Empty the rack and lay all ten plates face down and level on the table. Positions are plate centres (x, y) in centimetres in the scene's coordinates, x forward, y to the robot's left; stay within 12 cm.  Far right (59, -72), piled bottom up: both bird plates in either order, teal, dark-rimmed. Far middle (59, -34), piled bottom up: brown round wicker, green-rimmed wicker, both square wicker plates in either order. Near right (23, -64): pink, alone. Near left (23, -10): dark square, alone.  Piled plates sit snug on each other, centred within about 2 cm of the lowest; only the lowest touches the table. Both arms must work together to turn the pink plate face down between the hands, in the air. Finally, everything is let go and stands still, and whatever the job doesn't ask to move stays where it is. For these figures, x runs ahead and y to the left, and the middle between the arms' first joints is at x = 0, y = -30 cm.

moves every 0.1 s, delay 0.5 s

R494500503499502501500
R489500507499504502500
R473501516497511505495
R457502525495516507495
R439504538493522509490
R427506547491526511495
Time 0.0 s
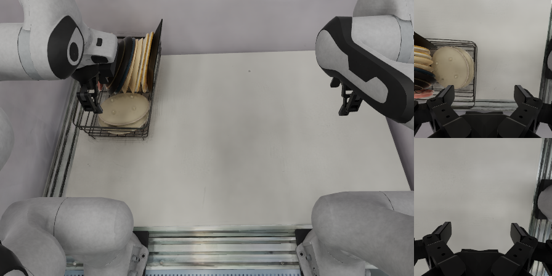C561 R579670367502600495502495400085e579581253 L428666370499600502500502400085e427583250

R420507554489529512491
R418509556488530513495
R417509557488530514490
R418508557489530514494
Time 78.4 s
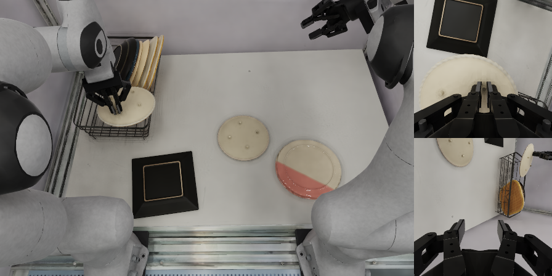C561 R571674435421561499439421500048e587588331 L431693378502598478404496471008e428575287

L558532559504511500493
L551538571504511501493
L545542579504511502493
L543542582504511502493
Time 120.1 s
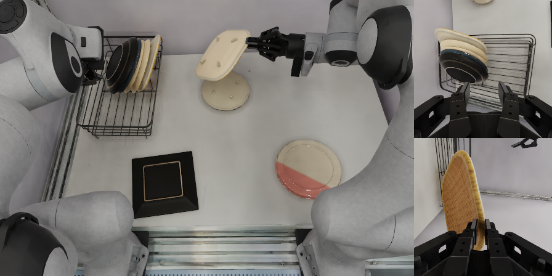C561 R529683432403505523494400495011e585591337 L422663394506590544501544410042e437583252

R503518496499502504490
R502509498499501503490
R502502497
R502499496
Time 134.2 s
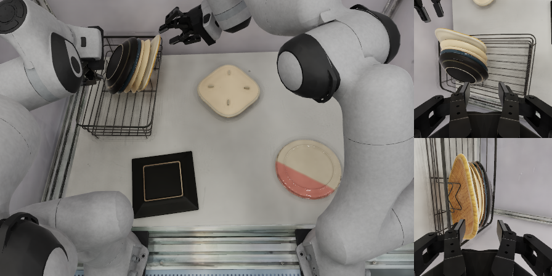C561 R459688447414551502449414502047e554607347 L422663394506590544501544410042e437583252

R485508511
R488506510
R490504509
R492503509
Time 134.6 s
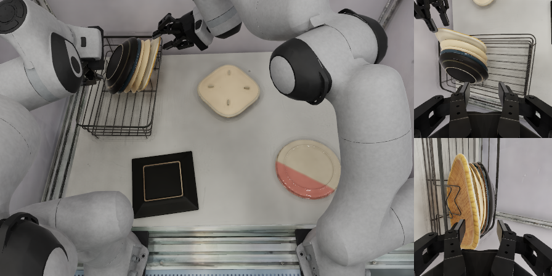C561 R454692447414551502449414501047e552609348 L422663394506590544501544410042e437583252

R493503508
R494503507
R495503505
R497502503
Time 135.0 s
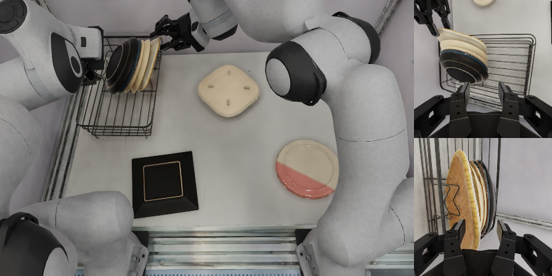C561 R452693447414551502449414500047e550612349 L422663394506590544501544410042e437583252

R499500502
hold
R500497499
R501498499
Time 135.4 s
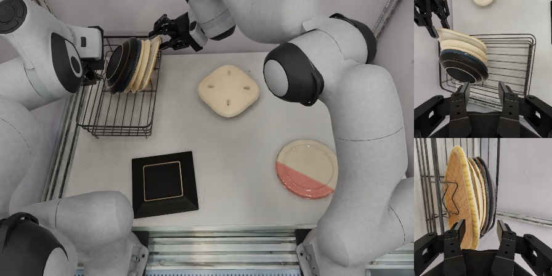C561 R450694449414550503450414502047e550613350 L422663394506590544501544410042e437583252

R501498498
R501499498
R501499498
R501499498
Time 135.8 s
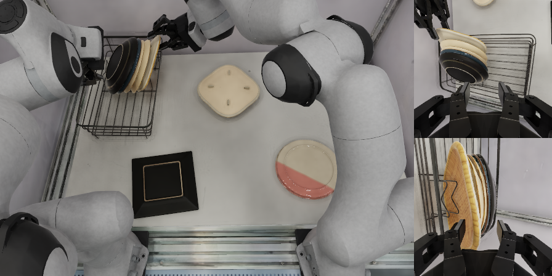C561 R450695450413550504450413502047e549614351 L422663394506590544501544410042e437583252

R501499498
R501499498
R501499498
R501499498
R501499498
R501499498
R501500498
R501500498
R501501498
R501501498
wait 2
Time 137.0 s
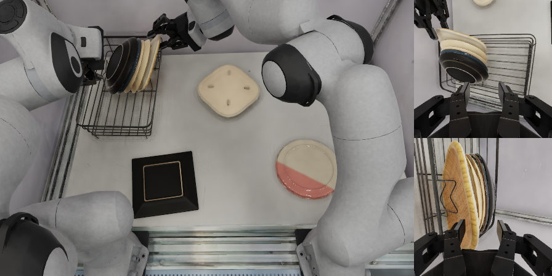C561 R449694450413550504450413502047e549614350 L422663394506590544501544410042e437583252

hold
hold
hold
R500499501
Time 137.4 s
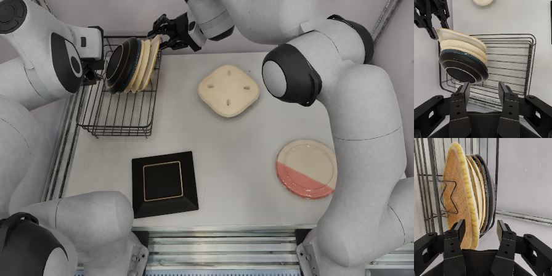C561 R450694449413550503450413502047e549614350 L422663394506590544501544410042e437583252

hold
R499498501
R499498501
R499498501500500499460
R499499501500500499460
R499499501500500499460
R499499500500500499471
R498497501500500500486
R497495501500499500490
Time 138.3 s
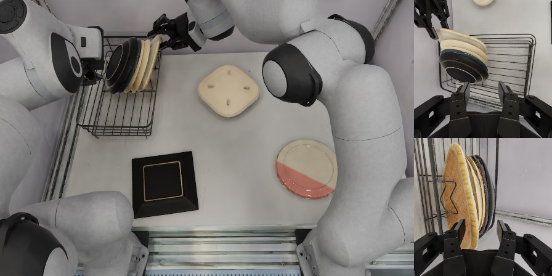C561 R450694449413550503450413502046e549614350 L422663394506590544501544410042e437583252

R497495501500499500488
R497495501500499500488
R497495501
R497495501
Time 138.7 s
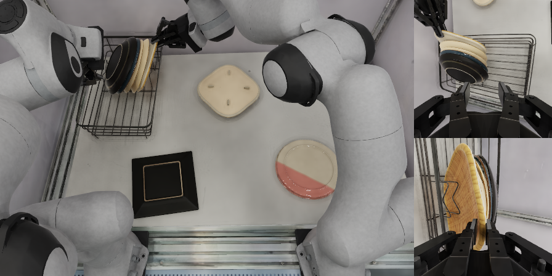C561 R450695449414550504450414503012e549614350 L422663394506590544501544410042e437583252

R498495502
R498496502
R499496502
R499496502
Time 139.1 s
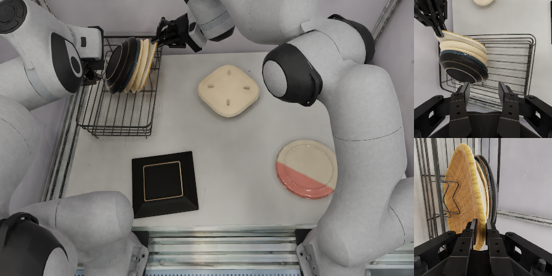C561 R450695449414551504449414502012e549614350 L422663394506590544501544410042e437583252

R499497501
R499497501
R499498501
R499498501
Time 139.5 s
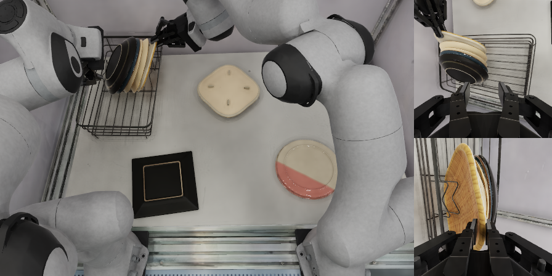C561 R450694449414551503449414501012e549614350 L422663394506590544501544410042e437583252

hold
hold
hold
hold
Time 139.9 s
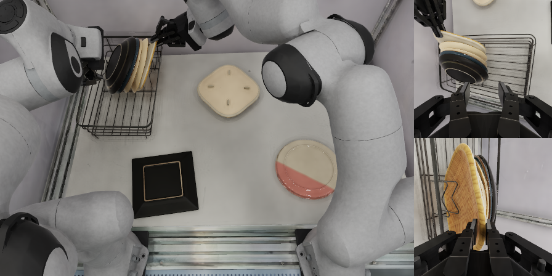C561 R450694449414551503449414502012e549614350 L422663394506590544501544410042e437583252

R502498500
R505497500500500499490
R510495500
R514493499500500497490
R518491498
R522491497500500497490
R524492494500500499490
R526494492500500501490
R528494490500500503490
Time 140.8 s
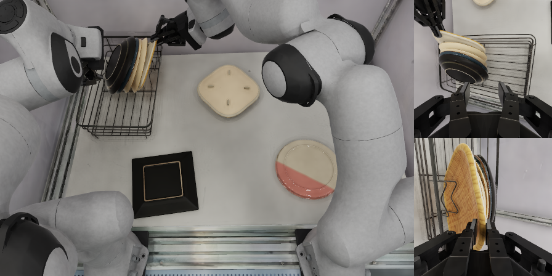C561 R450693450414551503449414503012e549613350 L422663394506590544501544410042e437583252

R528490489500500505490
R527484488501500506490
R527479487502500506490
R527476486502500506490
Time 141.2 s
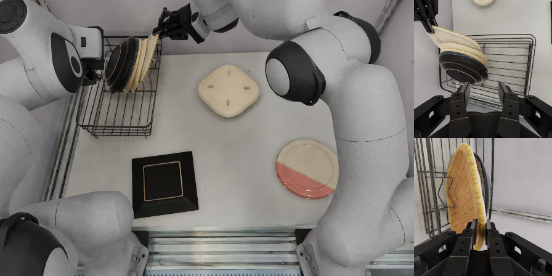C561 R453688452414550504450413503011e551611349 L422663394506590544501544410042e437583252

R528477485502499505490
R531477484501499503490
R534476484
R541476484
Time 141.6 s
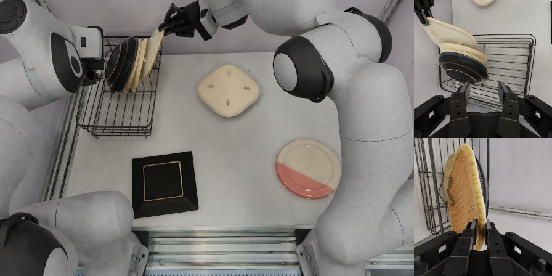C561 R459683452411546503454411504011e554609349 L422663394506590544501544410042e437583252

R547477484
R557484483
R566489483
R574504479501503499490
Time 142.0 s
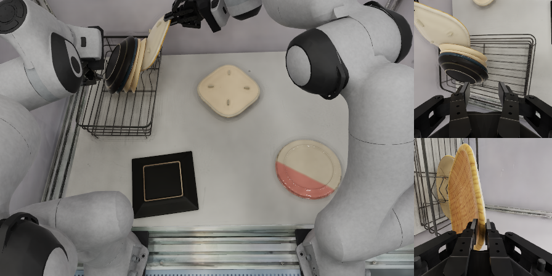C561 R465673452409541503460409503011e559603346 L422663394506590544501544410042e437583252

R578517475501505501490
R577534467502508504490
R576547461503510508490
R574557456503512510490
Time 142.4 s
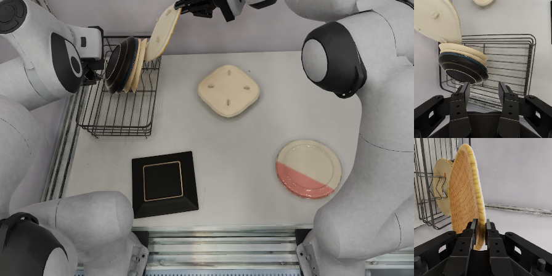C561 R476662452407538503462407502011e565597342 L422663394506590544501544410042e437583252

R572562453503514511490
R571562452503515511490
R570560452503515512490
R565557454503514511490
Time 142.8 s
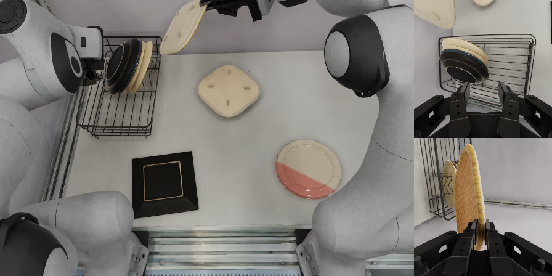C561 R498662449406532509468405503010e573591337 L422663394506590544501544410042e437583252

R560555457503513510490
R543554466502510506490
R527554474501507503490
R513548481501504501490
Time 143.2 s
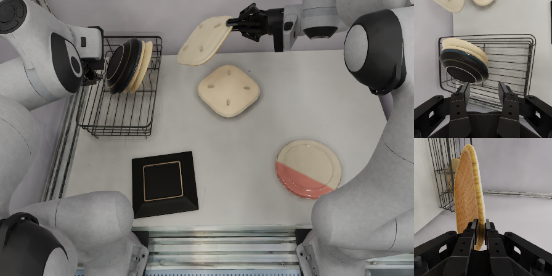C561 R515675442404519520482402504010e579589335 L422663394506590544501544410042e437583252

R504541485
R502531487
R503523489
R503518490
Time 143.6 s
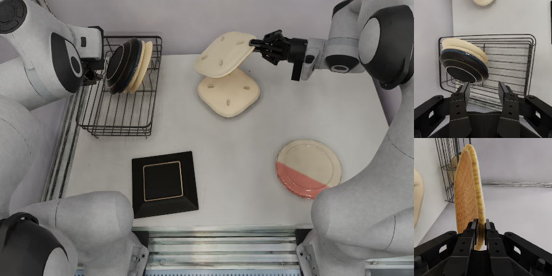C561 R531687433405507531493400503010e585591336 L422663394506590544501544410042e437583252

R504516490
R504515490
R503513491
R502508493
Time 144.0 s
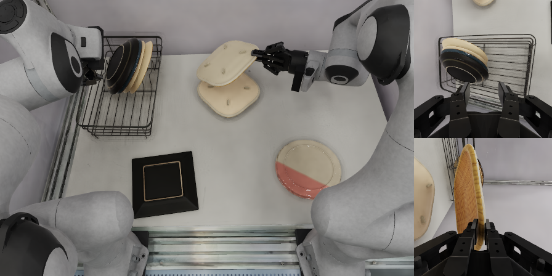C561 R533695432406505532495400503010e587594340 L422663394506590544501544410042e437583252

R501503496
hold
R500498500
R500497500
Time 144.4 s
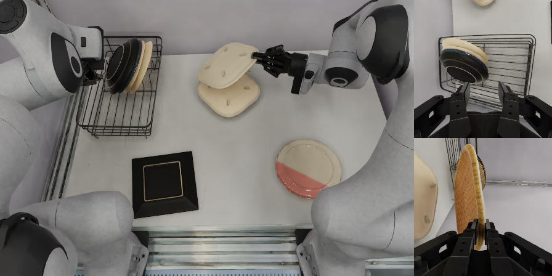C561 R533697431406506533494400502010e587595341 L422663394506590544501544410042e437583252

R500497500
R500497500
R500497500
R500498500
